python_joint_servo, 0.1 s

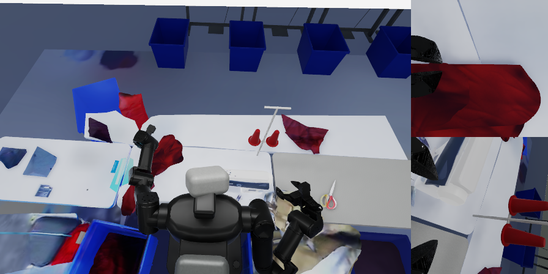R joints 32 -7 -60 -140 -1 42 77, 270 -451 236, 76 28 -58, 37 -93 3, 92. L joints -47 24 -19 -53 -35 65 -67, 563 410 55, 20 -7 -98, -41 -91 -2, 11. Camera -192 -12 1464, 53 2 -85, 3 -100 0
right.servo_j([0.554, -0.127, -1.054, -2.439, -0.016, 0.741, 1.349])
right.gripper.move(0.092)
left.servo_j([-0.826, 0.416, -0.326, -0.917, -0.609, 1.131, -1.164])
left.gripper.move(0.011)

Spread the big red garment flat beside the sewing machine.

left.servo_j([-0.943, 0.358, -0.219, -0.720, -0.578, 1.182, -1.005])
left.gripper.move(0.000)
